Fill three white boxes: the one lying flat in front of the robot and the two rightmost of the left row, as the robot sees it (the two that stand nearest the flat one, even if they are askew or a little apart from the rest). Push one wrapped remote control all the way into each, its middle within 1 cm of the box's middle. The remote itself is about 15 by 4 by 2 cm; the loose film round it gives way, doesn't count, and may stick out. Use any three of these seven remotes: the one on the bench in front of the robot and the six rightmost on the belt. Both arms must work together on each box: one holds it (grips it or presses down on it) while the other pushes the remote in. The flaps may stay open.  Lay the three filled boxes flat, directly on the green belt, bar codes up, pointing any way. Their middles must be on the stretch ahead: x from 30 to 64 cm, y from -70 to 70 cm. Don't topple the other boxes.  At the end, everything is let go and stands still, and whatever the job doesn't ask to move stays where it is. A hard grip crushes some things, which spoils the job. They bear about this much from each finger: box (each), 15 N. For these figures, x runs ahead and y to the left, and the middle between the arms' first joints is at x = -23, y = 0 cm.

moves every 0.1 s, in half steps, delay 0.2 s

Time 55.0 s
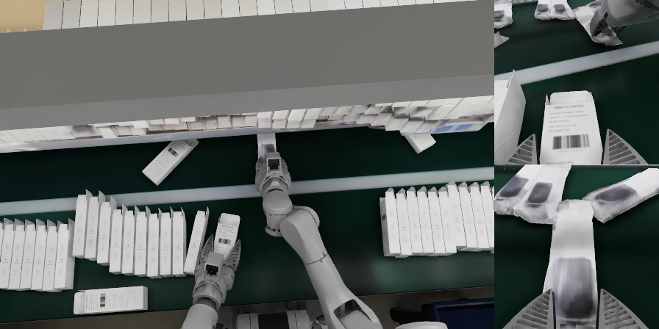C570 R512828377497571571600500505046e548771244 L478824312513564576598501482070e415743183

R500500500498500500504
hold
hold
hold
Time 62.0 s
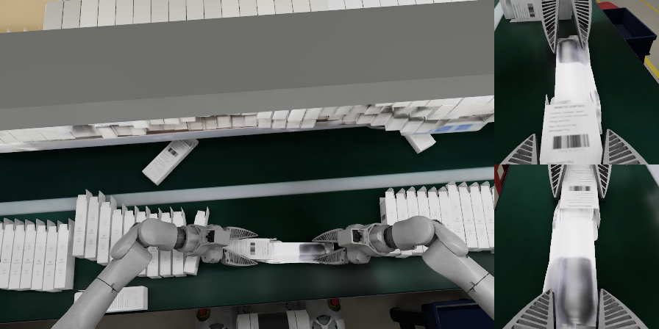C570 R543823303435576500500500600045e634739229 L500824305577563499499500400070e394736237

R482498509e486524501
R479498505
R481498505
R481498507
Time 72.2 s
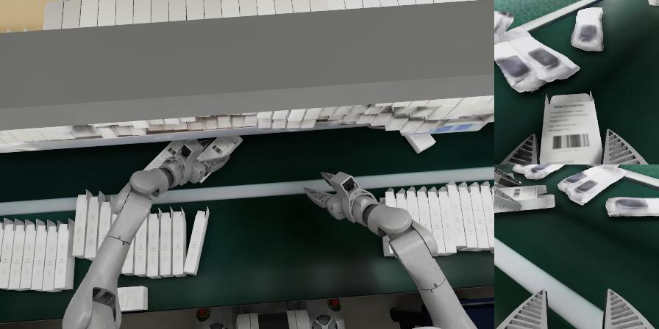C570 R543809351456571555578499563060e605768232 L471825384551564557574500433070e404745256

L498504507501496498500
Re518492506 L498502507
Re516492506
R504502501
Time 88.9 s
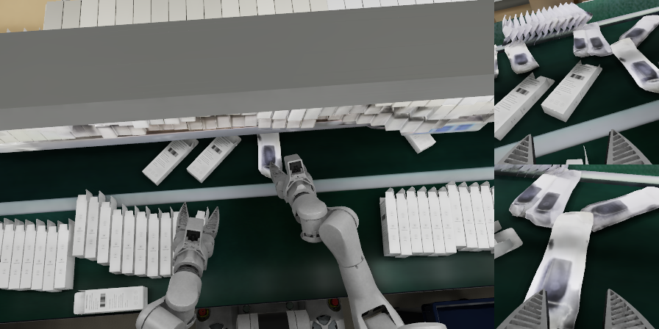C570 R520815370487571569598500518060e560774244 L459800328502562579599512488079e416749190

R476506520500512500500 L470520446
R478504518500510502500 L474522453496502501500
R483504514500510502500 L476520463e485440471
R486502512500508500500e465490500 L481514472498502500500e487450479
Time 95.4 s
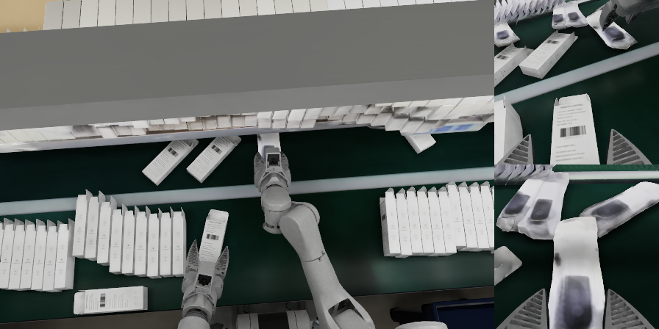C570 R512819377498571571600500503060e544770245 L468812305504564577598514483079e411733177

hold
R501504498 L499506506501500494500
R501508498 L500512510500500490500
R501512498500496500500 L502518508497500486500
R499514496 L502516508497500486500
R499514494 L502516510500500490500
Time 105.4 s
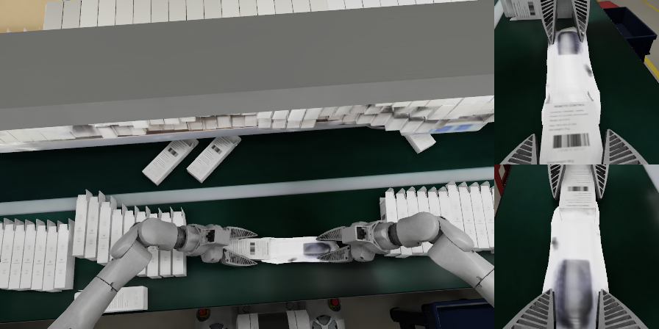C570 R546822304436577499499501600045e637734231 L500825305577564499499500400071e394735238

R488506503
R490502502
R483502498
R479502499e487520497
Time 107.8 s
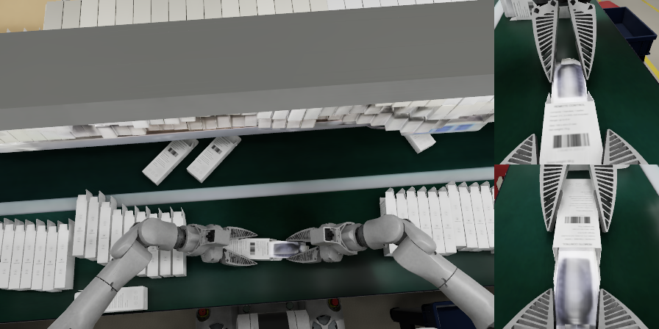C570 R524824304432573499500501600045e627750234 L500825305577564499499500400071e394735238

R488502501
R486500501
R488500501
R488500501
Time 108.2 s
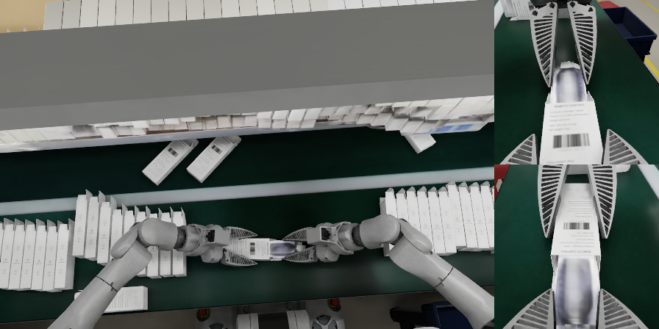C570 R522824305432573499500501600045e626751235 L500825305577564499499500400071e394735238

R494502499
hold
hold
hold
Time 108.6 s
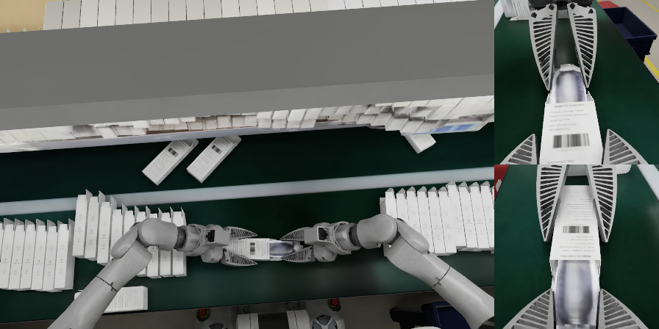C570 R521824305432573499500501600045e626752235 L500825305577564499499500400071e394735238

R500500498500498502517
R501496498500498502517
R534496496500500492511
R563494495500500482500
R563496487497500480500
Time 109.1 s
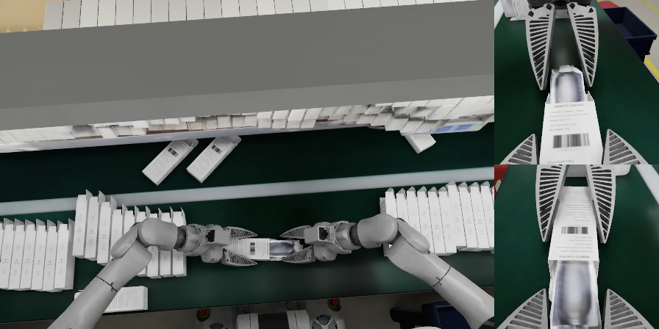C570 R523823306433574501500499600060e627750236 L500825305577564499499500400071e394735238

R541502506499500486500
R524508523499500488500
R514506542500500492500
R506502550
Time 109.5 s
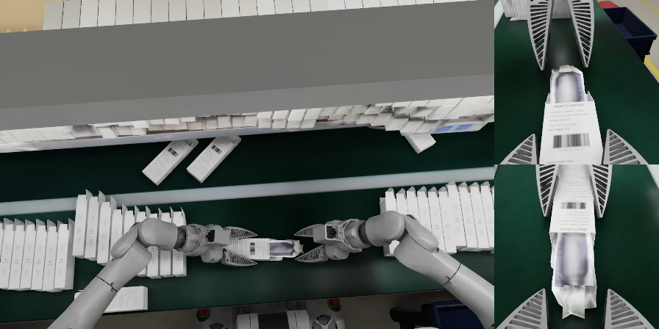C570 R532824307442581500500500600060e630747239 L500825305577564499499500400071e394735238

R492500535
R481498517
R468498504
R457496502
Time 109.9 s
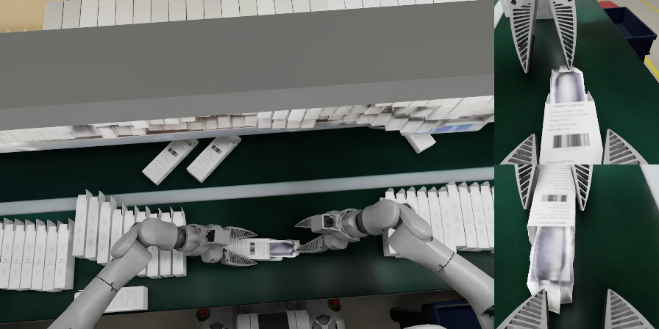C570 R531825313443582500500500600060e627750244 L500825305577564499499500400071e394735238

R452494506
R452494508
R457494509
R465494509
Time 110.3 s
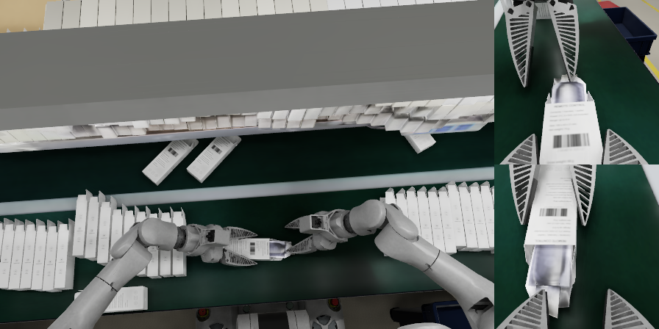C570 R522825312443582500500501600060e623754247 L500825305577564499499500400071e394735238

R471494507
R483496504
R484496504
R486498501
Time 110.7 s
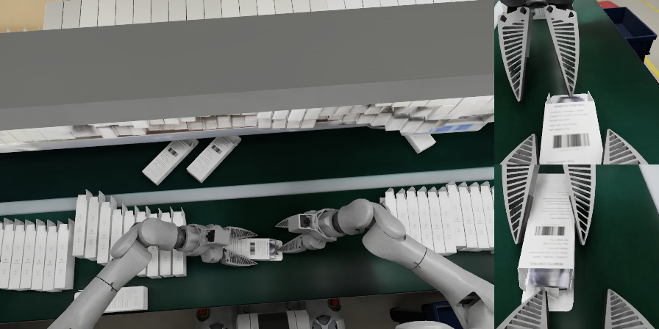C570 R517825313443582500500500600060e619757250 L500825305577564499499500400071e394735238

R484498502
R486498503
R488498503
R488498503
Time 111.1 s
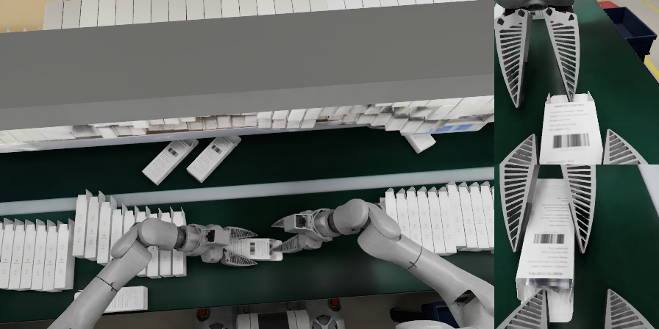C570 R514825313443582500500500600060e617758251 L500825305577564499499500400071e394735238

R488498501
R492498502
R497498503
hold
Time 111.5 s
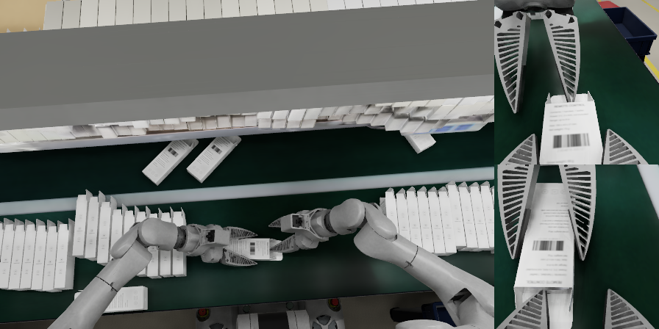C570 R512824313443582500500500600060e616759252 L500825305577564499499500400071e394735238

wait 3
R520494499 L500496500
R541488500 L500490500
R557486490 L500486500
R566484484498500500500 L502486500
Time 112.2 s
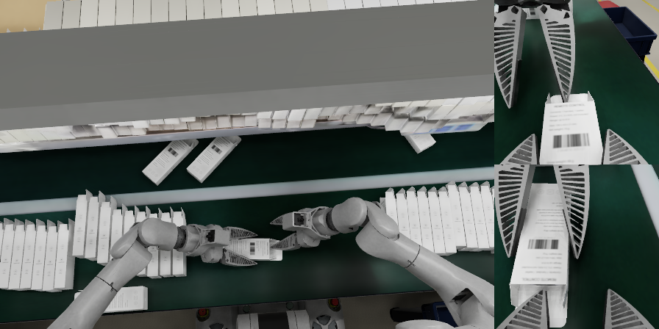C570 R516822315443582502501499600060e619757251 L500824305577564499499500400071e394734238

R553490483 L501490498
R551488479496504499500 L502484516500498500500
R559476488496510501500 L504476534500494500500
R549484482496508501500 L504474534501494498500
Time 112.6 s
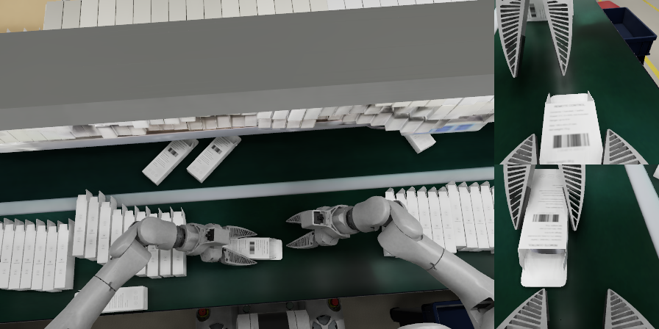C570 R528818316443582504503498600060e626751246 L499822306576565500500499400071e393734238

R542488477496510499500 L508480548501488498500
R544476485496514499500 L510484566502480500500e505508511
R545478483496516499500 L511482569502478500500
R535486481496512501500 L510484567500480498500
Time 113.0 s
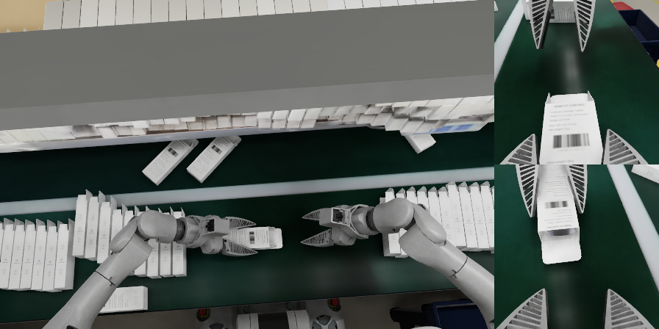C570 R538811317443582509513498599060e630746239 L500819316576565508510500401071e394735240

R521490478494510501500 L512488573500478498500
R517490484494508501500 L511490571501478498500
R509494487 L513492569501480498500
R501500487 L511494571501480498500
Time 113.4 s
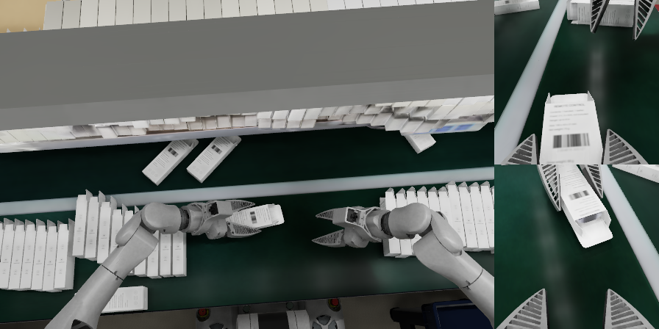C570 R545808316445582513521498598060e631744233 L501818330574565519526500403071e396738243

R498500490 L509494572501480498500
R496500493 L509494572500480500500
R499500494 L510496576500480500500
R499500494 L510494574502480500500
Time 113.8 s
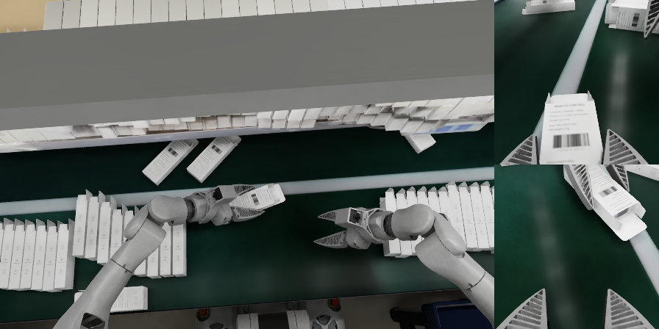C570 R545808315445582513521499598060e631744232 L502818344570565530540499408071e400743246

R499500496 L510494574504480499500e534534521
Re506490501 L510496574501480498500
Re506490501 L509496572501480498500
L510500574502480500500
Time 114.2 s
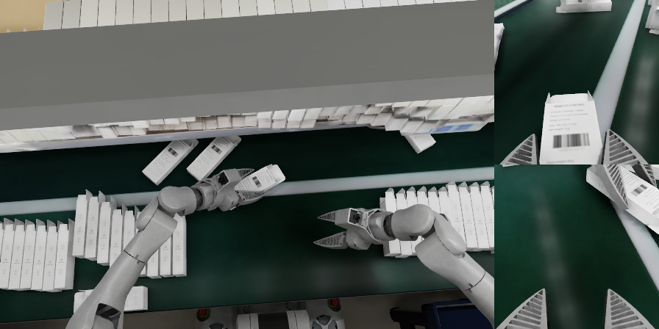C570 R544808314444582512521500598060e631744232 L503819358565565540553500415071e406749251

L512504573502480500500
L509502572501480498500
L510506566501482498500
L510508557502486500500
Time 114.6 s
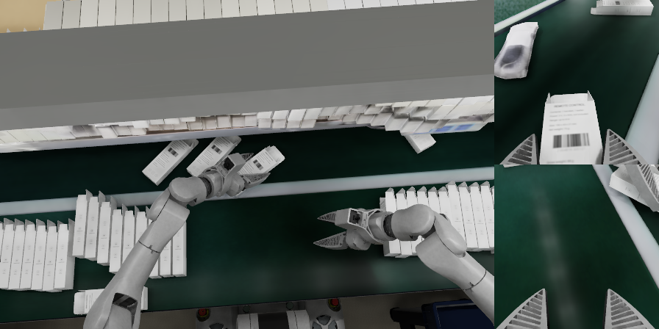C570 R545808314444582512521500598060e632743232 L504820372558564550565500424071e414754257

L510506547502488500500
L506504540502490500500
L508504531500492498500
L505500521
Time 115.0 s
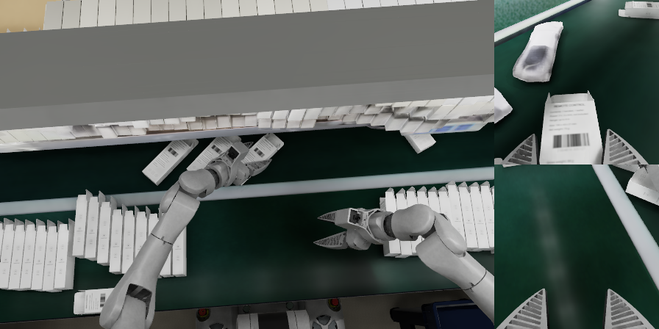C570 R545808314444582512521500598060e632743232 L505823382553564555572500431071e419757261

L504502516502498500500
L503506514502498500500
L503504514502498500500
L503502514
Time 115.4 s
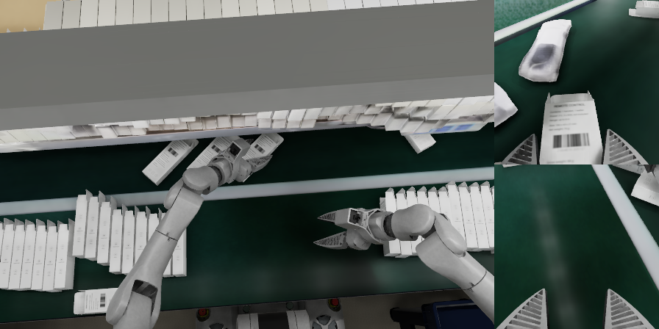C570 R545808314444582512521500598060e632743232 L505825384552565556574499433071e422757263

L505502513502498500500
L503502514
L505500513504498499500
L503498512
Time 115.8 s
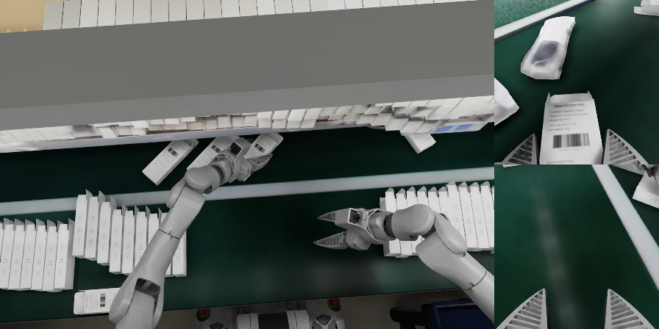C570 R545808314444582512521500598060e632743232 L505827386551565557575499434071e423758264

L505498505
L503498503
L503498503
L503496503
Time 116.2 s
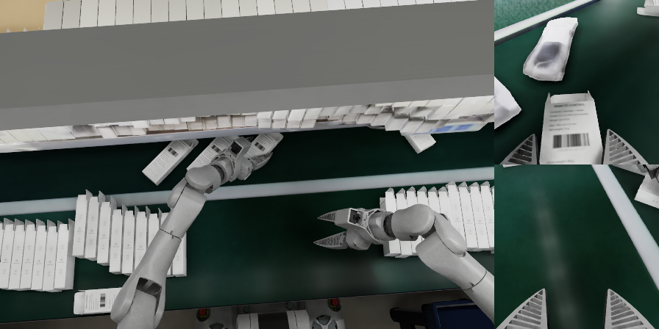C570 R545808314444582512521500598060e632743232 L505827387550564558575500434071e424758264

L505496503
L502496501
hold
hold
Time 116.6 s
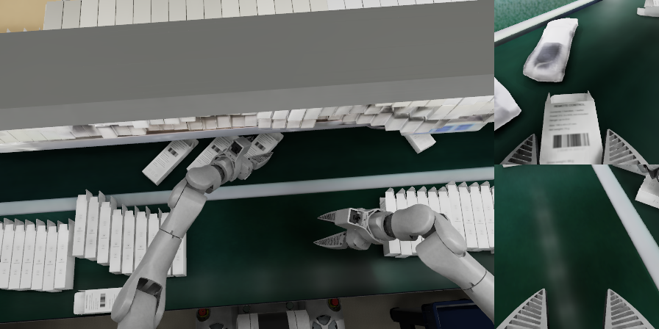C570 R545808314444582512521500598060e632743232 L505827388551564558575500434071e424758264

hold
L500500500500500500511
L500500500500500500511
L500500500500500500507
hold
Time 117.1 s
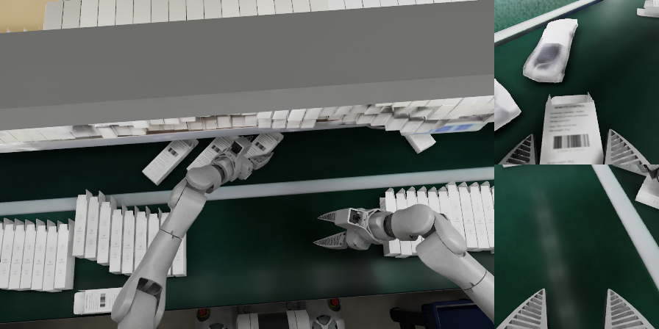C570 R545808314444582512521500598060e632743232 L505827388551564558575500434079e424758264

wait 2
L494482493
L488462486
L480448476
L478438468
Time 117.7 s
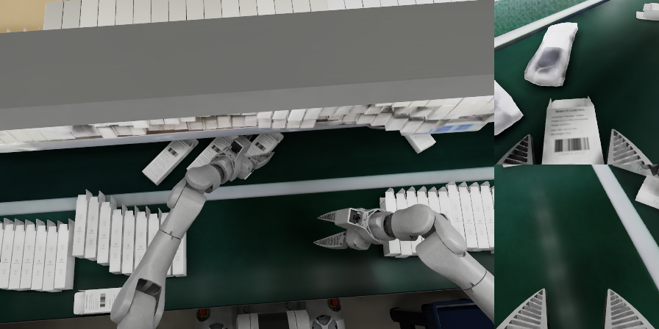C570 R545808314444582512521500598060e632743232 L504822387551563559575501434080e422758263

L474434463
L474436461
L479452466
L485466473
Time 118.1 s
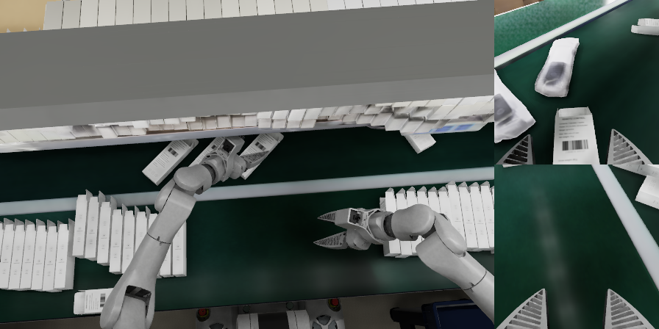C570 R545808314444582512521500598060e632743232 L499807381551563559576501434080e418756259

L494486483
L498500492
L501506494
L501506496
